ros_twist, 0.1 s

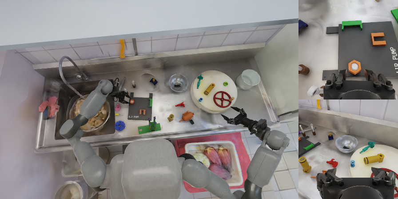R 297 -568 291, 70 40 -60, 50 -87 1, 89. L 517 99 68, -9 -49 -86, -98 19 0, 46. Camera 75 -44 1285, 34 -2 -94, -10 -100 -2

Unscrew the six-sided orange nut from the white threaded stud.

right_twist: {linear: {x: 0.000, y: 0.000, z: 0.000}, angular: {x: 0.00, y: 0.00, z: 0.00}}
right_gripper: {position: 0.089}
left_twist: {linear: {x: 0.001, y: -0.019, z: -0.034}, angular: {x: 0.06, y: 0.01, z: 0.18}}
left_gripper: {position: 0.045}
